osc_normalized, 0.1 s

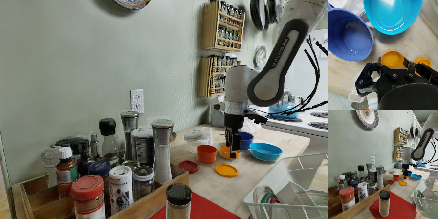R 399 118 16, 0 0 -100, -64 77 0, 76. Camera 79 774 332, 73 -66 -20, -67 -74 1

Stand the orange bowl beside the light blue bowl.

[-0.013, 0.003, -0.006, 0.000, 0.000, 0.000, 0.07]
